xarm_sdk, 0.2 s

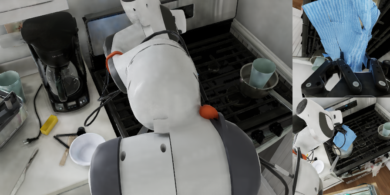R 458 -122 321, 25 -38 -89, 84 55 0, 45. Camera -243 115 969, 64 -14 -76, -22 -98 -1
arm.set_servo_cartesian([457.5, -121.6, 321.4, 179.9, 27.3, 123.1])
arm.set_gripper_position(438)

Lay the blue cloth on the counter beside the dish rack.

arm.set_servo_cartesian([455.2, -114.8, 323.8, 180.1, 25.2, 124.3])
arm.set_gripper_position(57)
